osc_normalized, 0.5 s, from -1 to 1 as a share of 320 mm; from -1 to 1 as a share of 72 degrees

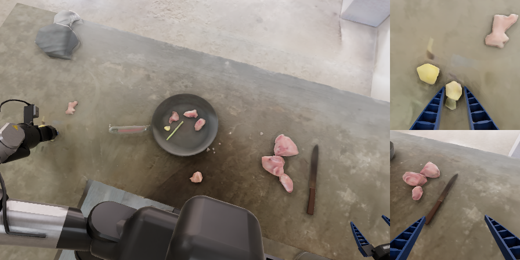R 237 -513 159, 70 38 -60, 47 -88 -1, 101. L 208 668 12, 33 19 -93, 51 -86 1, 33. Camera 135 25 931, 28 9 -96, 30 -95 0

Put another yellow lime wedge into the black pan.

[0.000, 0.000, 0.000, 0.000, 0.000, 0.000, -0.99, 0.001, 0.001, 0.000, 0.000, 0.000, 0.000, 0.78]
